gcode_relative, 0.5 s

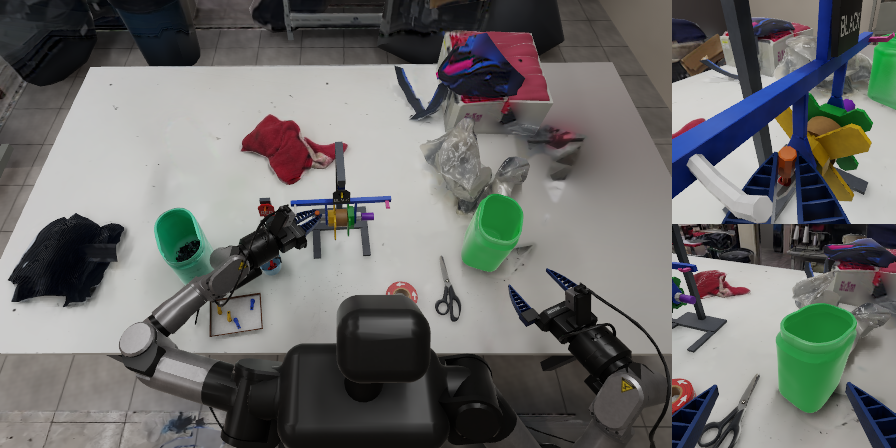R 244 -418 245, 90 35 -28, 37 -93 2, 102. L 482 102 178, 60 -78 -15, -79 -61 -1, 13. Camera -125 43 1157, 51 0 -86, -1 -100 -1

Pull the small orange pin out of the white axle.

T2 G91 G1 X-34.0 Y21.4 Z34.9 A0.0 B0.0 C0.0 S0.0
